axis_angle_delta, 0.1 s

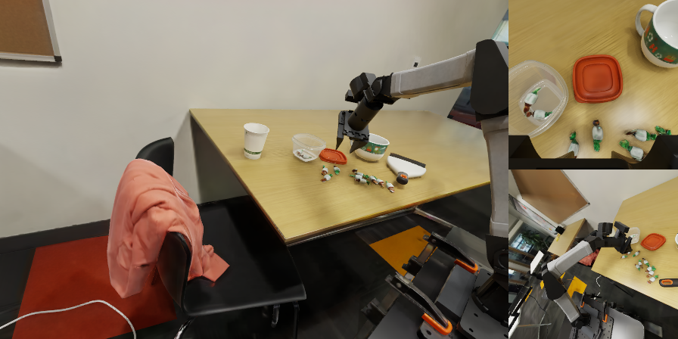R 466 -235 100, 40 -43 -81, -75 -66 -2, 46. Camera 125 531 410, 60 -62 -50, -64 -75 16

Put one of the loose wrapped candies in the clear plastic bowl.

position: -0.8 -0.1 -1.7; rotation: 0.28 0.86 -0.43 3.4; gripper: 4.7
